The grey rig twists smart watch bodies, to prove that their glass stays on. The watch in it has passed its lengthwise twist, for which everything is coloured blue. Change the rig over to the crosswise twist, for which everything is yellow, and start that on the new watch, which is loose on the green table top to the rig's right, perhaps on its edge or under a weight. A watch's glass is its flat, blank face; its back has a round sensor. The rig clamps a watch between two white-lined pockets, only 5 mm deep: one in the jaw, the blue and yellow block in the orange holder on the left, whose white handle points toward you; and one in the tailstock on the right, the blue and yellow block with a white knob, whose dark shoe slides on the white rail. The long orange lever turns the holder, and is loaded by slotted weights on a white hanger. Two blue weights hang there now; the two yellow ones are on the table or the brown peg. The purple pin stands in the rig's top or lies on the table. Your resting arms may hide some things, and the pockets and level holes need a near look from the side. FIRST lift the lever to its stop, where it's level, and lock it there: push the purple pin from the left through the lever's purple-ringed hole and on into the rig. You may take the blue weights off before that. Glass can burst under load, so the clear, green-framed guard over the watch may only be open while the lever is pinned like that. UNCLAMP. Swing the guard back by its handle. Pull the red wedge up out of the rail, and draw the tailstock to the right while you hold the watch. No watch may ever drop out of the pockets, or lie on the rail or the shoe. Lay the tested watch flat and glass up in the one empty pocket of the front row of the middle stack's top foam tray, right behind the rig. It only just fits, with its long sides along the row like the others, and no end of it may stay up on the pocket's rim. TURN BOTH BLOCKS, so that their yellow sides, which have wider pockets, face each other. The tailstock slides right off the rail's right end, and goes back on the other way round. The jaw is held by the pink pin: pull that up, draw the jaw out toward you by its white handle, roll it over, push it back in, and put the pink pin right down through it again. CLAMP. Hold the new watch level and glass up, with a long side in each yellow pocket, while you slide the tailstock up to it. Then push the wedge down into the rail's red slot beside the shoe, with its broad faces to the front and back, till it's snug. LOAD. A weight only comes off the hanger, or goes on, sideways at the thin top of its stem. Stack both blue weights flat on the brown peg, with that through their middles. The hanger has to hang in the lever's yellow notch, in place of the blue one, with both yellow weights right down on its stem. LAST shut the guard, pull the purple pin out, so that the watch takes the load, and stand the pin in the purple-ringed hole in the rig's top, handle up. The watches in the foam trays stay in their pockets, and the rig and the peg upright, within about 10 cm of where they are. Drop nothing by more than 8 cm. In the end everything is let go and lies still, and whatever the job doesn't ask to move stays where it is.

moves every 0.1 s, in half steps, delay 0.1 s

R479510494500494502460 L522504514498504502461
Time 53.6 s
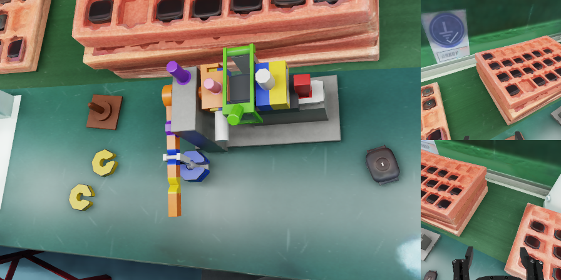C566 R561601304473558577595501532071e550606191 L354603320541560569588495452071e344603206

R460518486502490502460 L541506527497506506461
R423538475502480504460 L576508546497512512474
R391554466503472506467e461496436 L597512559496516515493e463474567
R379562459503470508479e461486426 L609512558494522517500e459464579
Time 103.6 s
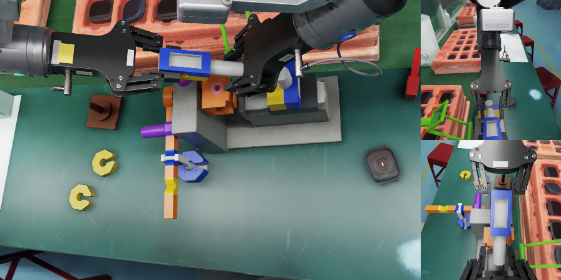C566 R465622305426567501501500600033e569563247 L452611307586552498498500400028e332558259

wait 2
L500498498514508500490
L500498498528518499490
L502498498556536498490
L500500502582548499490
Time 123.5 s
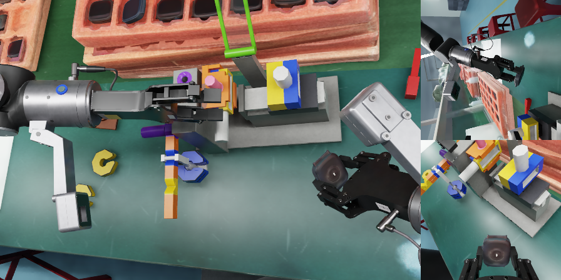C566 R491644276431563534564532570041e576550205 L465614292596527499473596502066e334570260

R494490499509494511490 L500504496
R479470508521484526490
R466452516533476541490
R466454522533476543490
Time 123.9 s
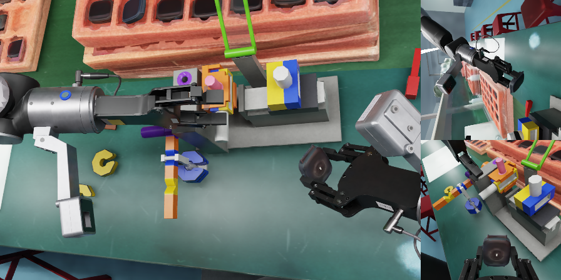C566 R486636278416542534549531581041e576554208 L466614292597526499474597500066e334571260

R467458526533476541490
R473466525528480533490
R478476521519484526490
R486482518514488519490
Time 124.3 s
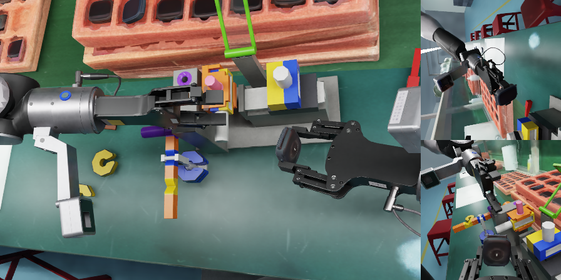C566 R481628282404512526529524593041e576563217 L465615292597526499474597500066e334571260

R488486515514492515490
R486478520516490518490
R485474524519488522490e487552530
R483474528520488520490e483554530
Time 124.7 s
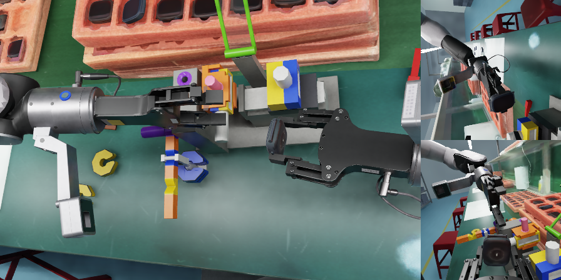C566 R478624285402497519518517597041e574571224 L465615292597526500474597500066e334571260

R485478524518490520490
R485476524518490520490
R485476526518490520490
R487478524516490518490
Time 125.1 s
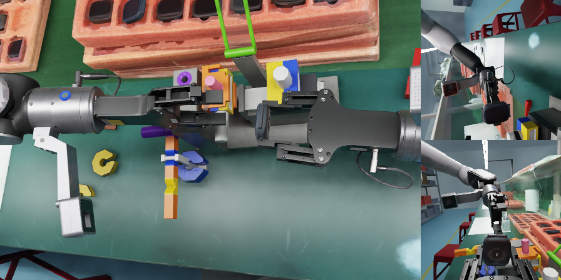C566 R475620288402480509508507599041e571580231 L465615292597526500474597500066e334571260

R488480521516492514490
R494484517511496507490
R499490512
R503492508
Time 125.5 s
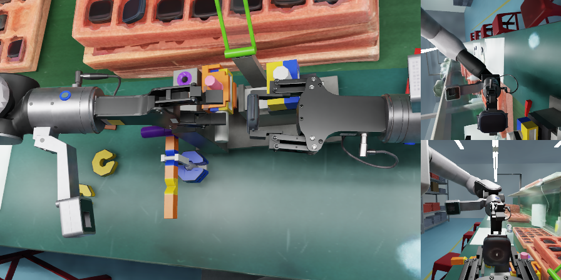C566 R473618290403474504504502600041e568585235 L465615292597526500474597500066e334571260

R501492508
R501492506
R501492506
R500496504
